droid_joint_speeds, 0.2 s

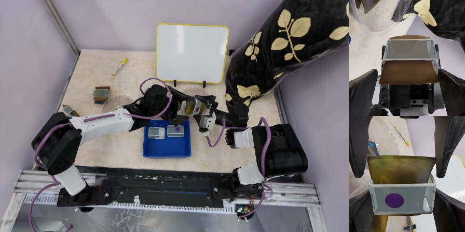R joints 4 85 16 65 -61 -60, 317 -152 153, 43 90 -3, 52 -22 83, 74. L joints -49 102 65 6 5 -102, 300 -121 168, 49 -71 -51, 51 -25 83, 86. Camera -123 -47 864, 49 -2 -87, -5 -100 0

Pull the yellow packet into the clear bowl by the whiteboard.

[0.00, 0.02, 0.00, 0.03, 0.02, 0.00, 0.61, 0.01, 0.00, 0.04, -0.03, 0.01, 0.00, 0.26]
